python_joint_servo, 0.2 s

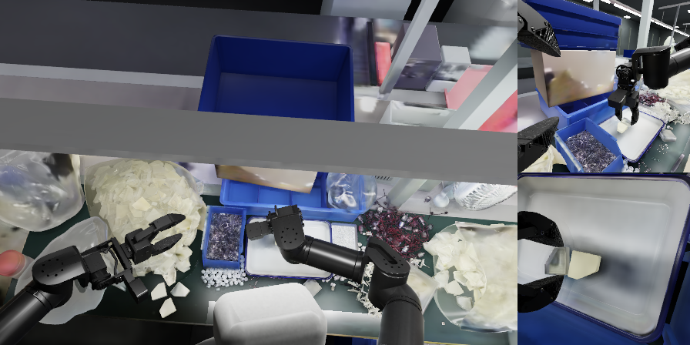R joints -58 -20 90 -88 35 58 83, 437 -102 18, 6 -20 -98, 96 26 0, 46. L joints 85 74 59 -124 -27 -25 7, 375 225 279, 58 -74 -32, -25 22 -94, 92. Camera 72 14 1265, 44 2 -90, 7 -100 1
right.servo_j([-1.009, -0.344, 1.577, -1.531, 0.607, 1.012, 1.441])
right.gripper.move(0.046)
left.servo_j([1.491, 1.298, 1.037, -2.163, -0.466, -0.444, 0.115])
left.gripper.move(0.092)

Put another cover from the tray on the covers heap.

right.servo_j([-1.018, -0.346, 1.579, -1.538, 0.607, 1.013, 1.460])
right.gripper.move(0.034)
